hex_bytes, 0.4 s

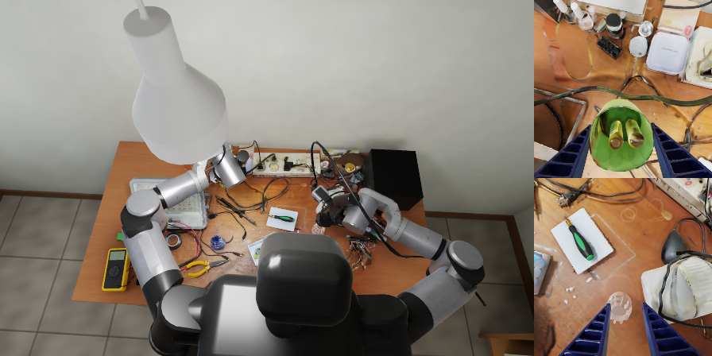R 199 1110 398, -30 89 33, 74 0 67, 35. L -153 1096 538, -14 92 37, 97 4 25, 62. Camera 1246, 0 90 44, 100 0 0

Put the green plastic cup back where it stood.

800800800800800800A659CA6CA93681C7ED792819
